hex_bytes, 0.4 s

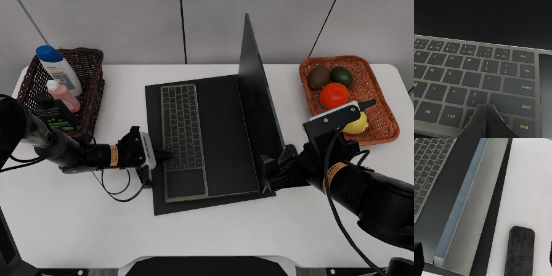R 156 475 239, -24 70 68, 92 -7 39, 100. L -102 660 319, 80 54 27, 31 1 -95, 0. Camera 688, 0 87 49, 100 0 0

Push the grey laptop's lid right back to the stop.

86B8AA87A7F48107B80008017F9802800800800FFF
